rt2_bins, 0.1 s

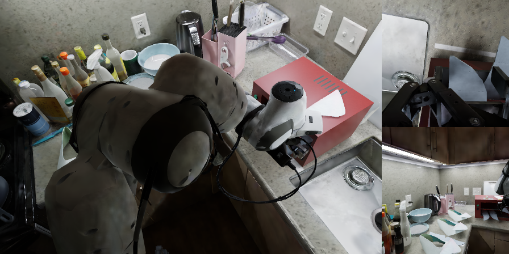R 480 -395 103, 15 -21 -97, 78 63 -2, 65. Camera -11 -174 862, 60 13 -79, 8 -99 -10

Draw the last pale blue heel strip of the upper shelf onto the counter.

0 128 128 128 128 128 128 180
